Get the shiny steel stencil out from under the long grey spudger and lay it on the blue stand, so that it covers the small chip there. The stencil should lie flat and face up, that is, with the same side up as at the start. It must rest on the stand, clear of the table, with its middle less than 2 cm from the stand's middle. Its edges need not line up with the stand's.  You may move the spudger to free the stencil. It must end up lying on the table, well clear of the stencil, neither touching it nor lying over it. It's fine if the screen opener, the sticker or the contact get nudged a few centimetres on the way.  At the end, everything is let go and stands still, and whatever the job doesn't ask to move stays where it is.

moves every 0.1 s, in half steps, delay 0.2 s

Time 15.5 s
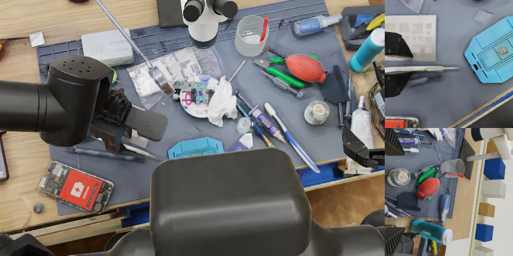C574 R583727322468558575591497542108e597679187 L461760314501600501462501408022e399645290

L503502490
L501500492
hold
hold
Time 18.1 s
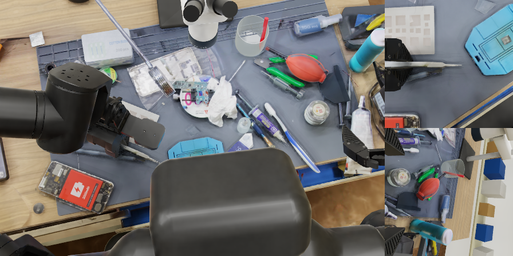C574 R583727322468558575591497542108e597679187 L459763312501600501459501409009e398646289

hold
hold
hold
L498498498
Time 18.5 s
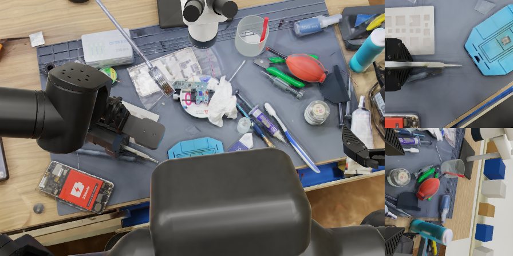C574 R583727322468558575591497542108e597679187 L460763312501600501459502409009e398646289

L499498494
L499498490500504500500
L499498490
L499498490500504500500
L499498490500504500500
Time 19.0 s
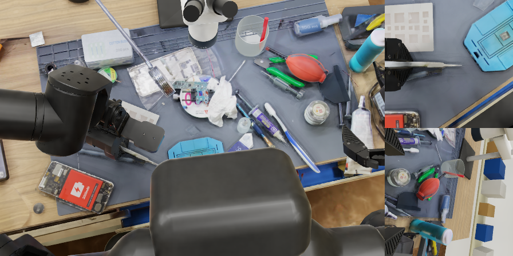C574 R583727322468558575591497542108e597679187 L459763310501600501458501409009e397646289

L499498490500504500500
L499498490500504500500
L501498494
L500500498
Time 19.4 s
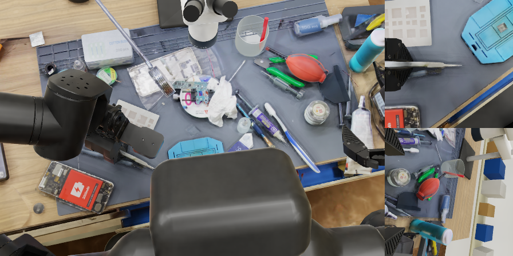C574 R583727322468558575591497542108e597679187 L459763308501600501455501411009e397646288

hold
L502500500500500500520
L502500500500500500520
L502500500500500498516
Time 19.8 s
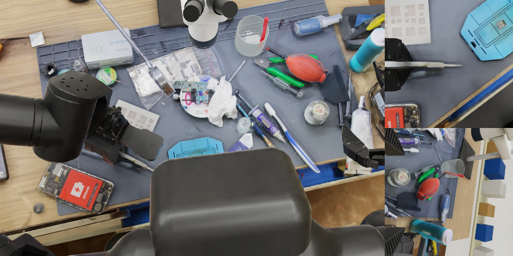C574 R583727322468558575591497542108e597679187 L459763307501600501455501411009e397646288

L500500500500500498506
hold
hold
hold
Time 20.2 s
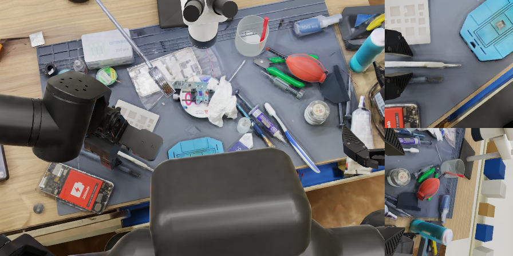C574 R583727322468558575591497542108e597679187 L459763307501600501455501411028e396646288

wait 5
L500486500
L500472500
L500476512500500500506
L501488524502500500506
L499496542500498502521
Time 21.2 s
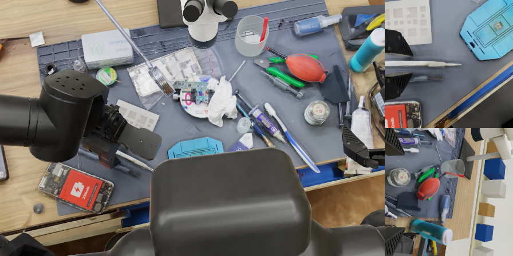C574 R583727322468558575591497542108e597679187 L459760307501600501455501411028e396644287

L499500554500498502518
L499508558500496500533
L498516546500494500525
L498514532500494500516
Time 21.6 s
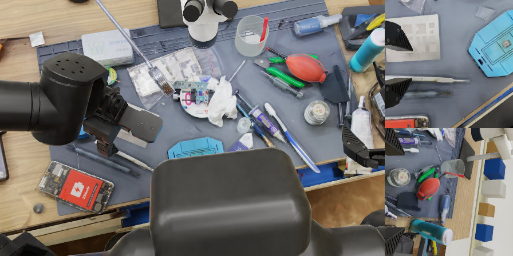C574 R583727322468558575591497542108e597679187 L459759316501600501456501410049e398643288

L499512522498496500524
L499510522498498500520
L501510520500498500514
L502508516500498500506
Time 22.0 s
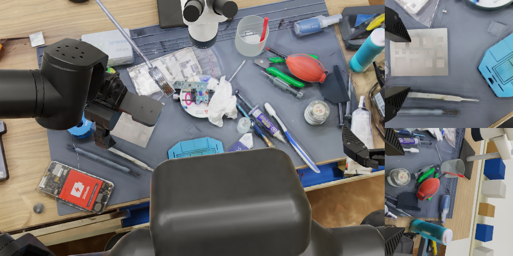C574 R583727322468558575591497542108e597679187 L458761323501600501458501409078e400645291

L500506512
L501506508
L501506506498498500507
L501504506498498500507
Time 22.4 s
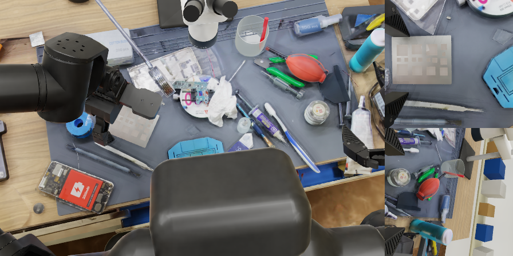C574 R583727322468558575591497542108e597679187 L458763326501600501459501409088e401646292

L501504508500498500506
L503504506
L503504504
hold
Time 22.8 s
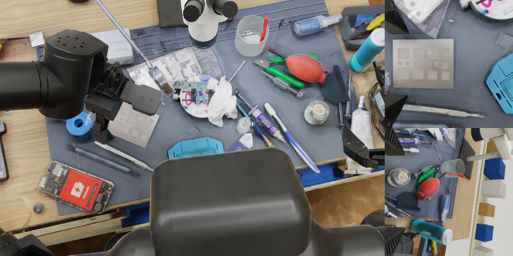C574 R583727322468558575591497542108e597679187 L458763328501600501460501408094e401647292

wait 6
L500504498
L500508498
L500510498
L500508498
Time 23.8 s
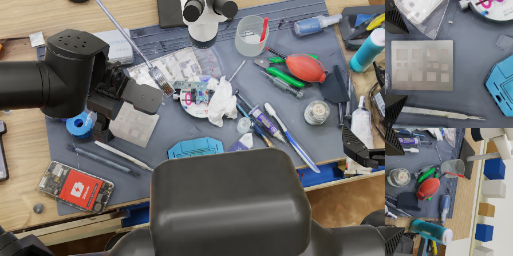C574 R583727322468558575591497542108e597679187 L458764328501600501461501408095e402648293

L500508498
L498510500
L498512500
L498508500
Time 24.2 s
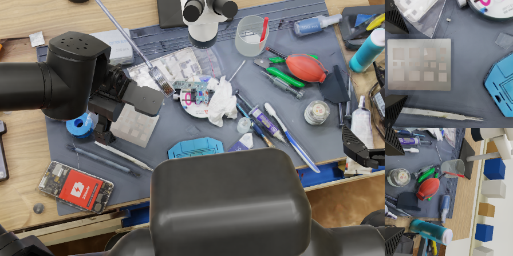C574 R583727322468558575591497542108e597679187 L459766328501600501461501408095e402649293

L498508498
L496510499
L496512499
L496512499
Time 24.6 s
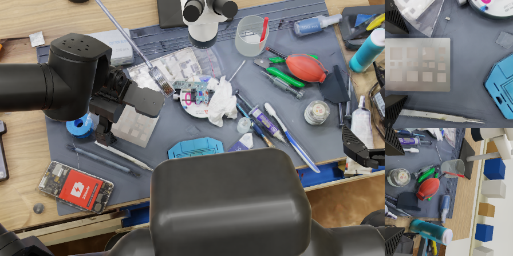C574 R583727322468558575591497542108e597679187 L459768328501600501461501408095e403650294

L500500500
L500500500
hold
hold
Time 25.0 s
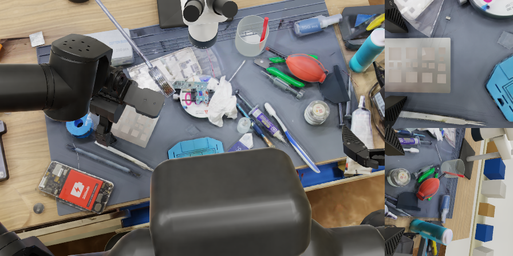C574 R583727322468558575591497542108e597679187 L459768328501600501461501408098e403650294

L498496500500500500494
L498492500500500500494
L498492500500500500494
L498492500500500500489
L500494500500500500487
L500496500500500500487
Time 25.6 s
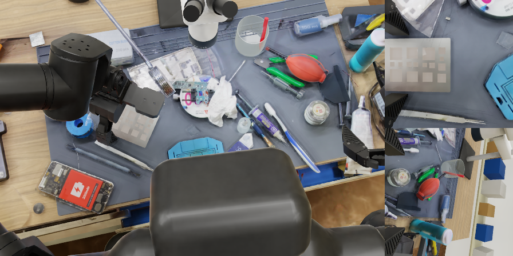C574 R583727322468558575591497542108e597679187 L459767328501600501460501408091e403650294

L498500502500500500487
L498502502500500500490
L498502502502500500491
L498502502502500500494
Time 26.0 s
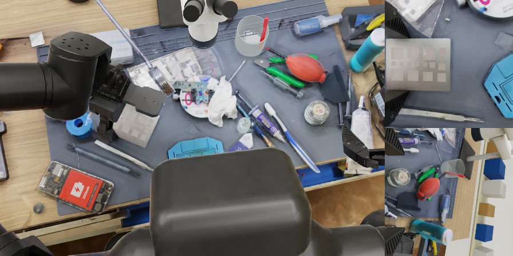C574 R583727322468558575591497542108e597679187 L459766328501600500460501408082e403649293

L498502502502500500494
L498502502500500500504
L498500502
L500496498
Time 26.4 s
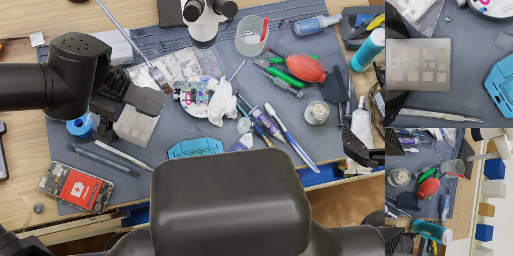C574 R583727322468558575591497542108e597679187 L459766328501600500460501408082e402649293

L503494494
L509478489
L514462488
L511470495
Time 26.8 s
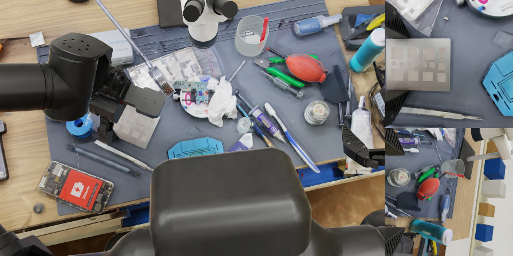C574 R583727322468558575591497542108e597679187 L459766327501600500460501408082e402649293

L504488501
hold
hold
L511498489
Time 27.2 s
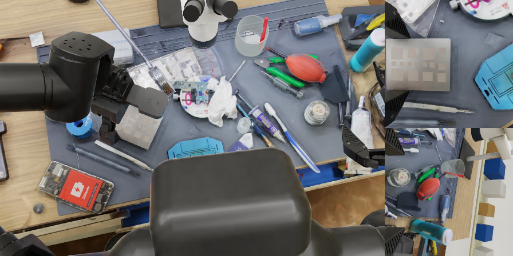C574 R583727322468558575591497542108e597679187 L461762326501600501460501408082e402647293

L523498481
L543498467
L554498457
L552498460
L553500465
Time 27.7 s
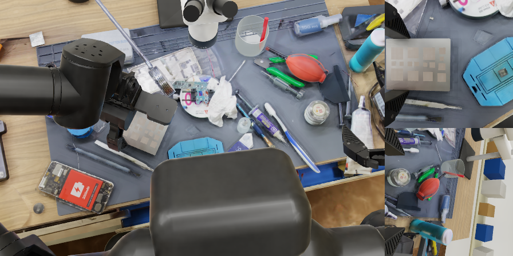C574 R583727322468558575591497542108e597679187 L466761321501600501461501408082e404648295

L559500465
L557500467
L556502473
L557502477
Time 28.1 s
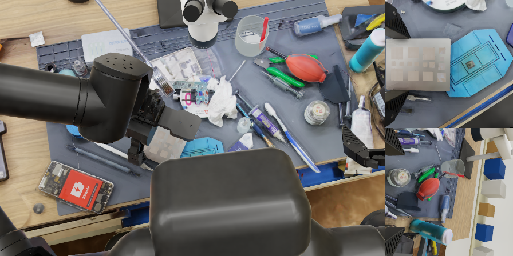C574 R583727322468558575591497542108e597679187 L477761314501600501461501408082e411651299

L553502479
L538500487500500500500
L530502490
L527504493
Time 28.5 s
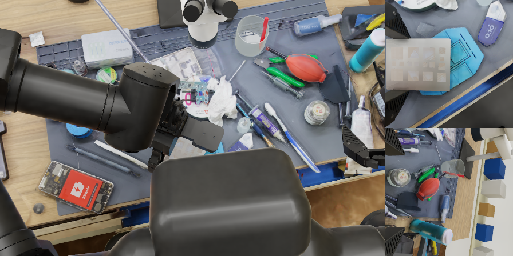C574 R583727322468558575591497542108e597679187 L486762310501600501460501408082e418655303

L523506493
L519504494
L515504494
L513502496
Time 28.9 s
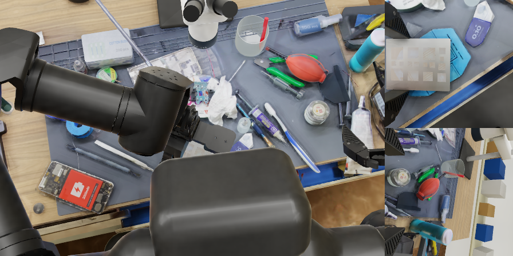C574 R583727322468558575591497542108e597679187 L492762308500600501460501408082e423659305

L511502495
L508502497
L506504499e513498506
L504508499e513498506
